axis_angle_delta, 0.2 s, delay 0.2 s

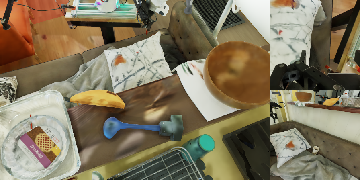R 249 239 434, -19 -41 -89, -86 -37 35, 87. Camera 1198 242 1370, -45 -2 -89, -2 100 -2

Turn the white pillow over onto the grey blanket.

position: -1.6 7.4 -7.3; rotation: -0.13 0.21 0.97 30.1
